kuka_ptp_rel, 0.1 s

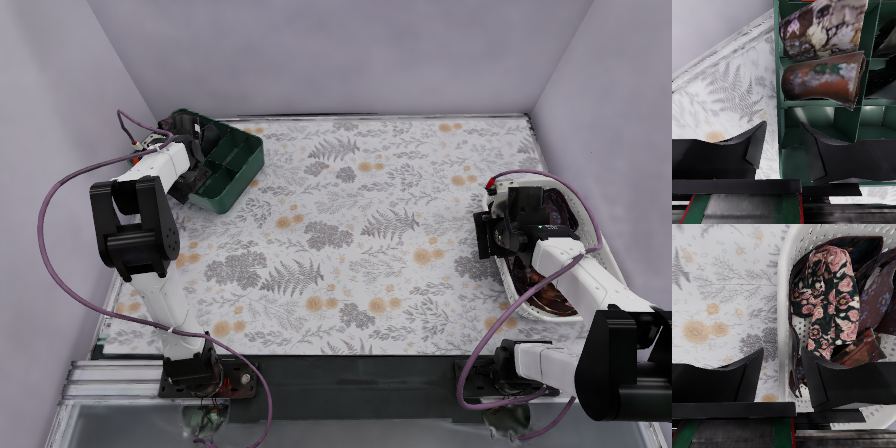R joints -1 71 37 -22 3 -9, 278 -327 72, 57 -7 -82, 8 -99 14, 57. L joints 7 117 87 -37 -29 -49, 446 418 71, 29 52 -80, 88 -47 1, 54. Camera -127 22 852, 52 2 -86, 0 -100 -2

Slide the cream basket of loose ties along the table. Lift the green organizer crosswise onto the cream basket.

R: PTP_REL {A1 -0.33, A2 -0.18, A3 0.02, A4 -0.03, A5 -0.26, A6 -0.37}
R: GRIP(56.1)
L: PTP_REL {A1 0.08, A2 0.12, A3 0.00, A4 0.04, A5 0.02, A6 0.05}
L: GRIP(53.9)
